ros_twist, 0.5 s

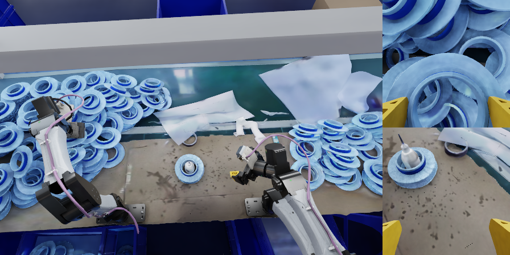R 156 -184 129, 44 65 -62, 82 -57 0, 89. L 300 498 220, 38 36 -85, 11 -93 -34, 77. Camera -117 0 956, 48 0 -88, -5 -100 -2

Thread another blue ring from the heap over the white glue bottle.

right_twist: {linear: {x: 0.000, y: 0.000, z: 0.000}, angular: {x: 0.00, y: 0.00, z: 0.00}}
right_gripper: {position: 0.089}
left_twist: {linear: {x: 0.001, y: 0.002, z: -0.003}, angular: {x: 0.00, y: 0.00, z: -0.01}}
left_gripper: {position: 0.066}
